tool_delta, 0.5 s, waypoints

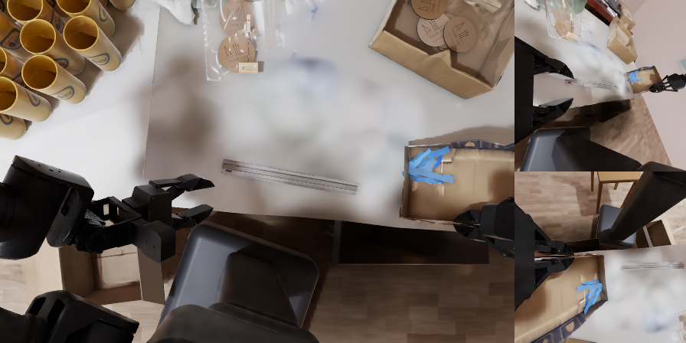R 435 737 -78, -25 97 -4, 18 9 98, 3. L -67 753 -23, 73 66 19, -7 35 -93, 44. Camera 851, 4 100 3, 100 -4 0

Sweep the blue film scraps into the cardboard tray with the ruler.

R494504522503522499497 L499500500500500500501
